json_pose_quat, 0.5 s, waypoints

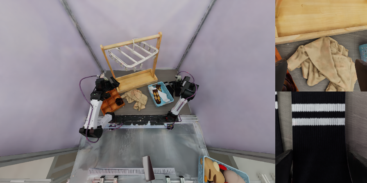R 426 -473 19, 64 19 -74, 31 -95 3, 73. L 272 245 298, 86 -18 -49, 9 -88 48, 88. Camera -188 4 950, 50 2 -86, -1 -100 -3
{"right": {"position": [0.426, -0.473, 0.019], "rotation": [0.044, -0.921, -0.151, -0.356], "gripper": 0.073}, "left": {"position": [0.272, 0.245, 0.298], "rotation": [0.192, 0.847, 0.160, 0.469], "gripper": 0.088}}

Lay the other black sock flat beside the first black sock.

{"right": {"position": [0.427, -0.471, 0.019], "rotation": [0.041, -0.921, -0.144, -0.361], "gripper": 0.067}, "left": {"rotation": [0.192, 0.847, 0.159, 0.469]}}
